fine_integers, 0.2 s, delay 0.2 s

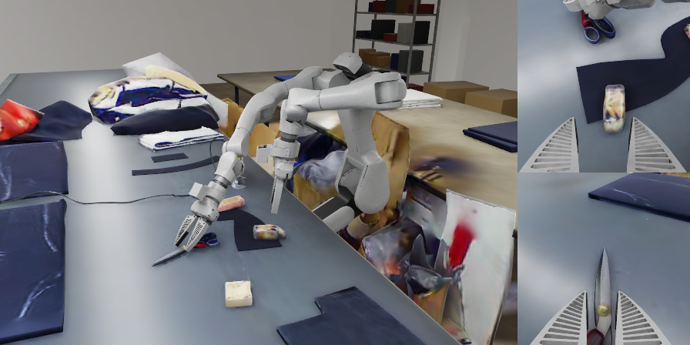R 717 204 30, 64 38 -67, 52 -85 1, 43. L 397 230 144, 16 -6 -98, -33 -95 0, 81. Camera 945 1637 812, -31 -89 -34, -94 33 0
71677,20394,2958,-25939,-7351,-11525,4259,39682,22980,14386,30553,-5123,2673,8091

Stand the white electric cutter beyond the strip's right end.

70280,15534,10341,-26215,-6612,-11754,4312,38828,17105,15814,29466,-6938,4127,8189
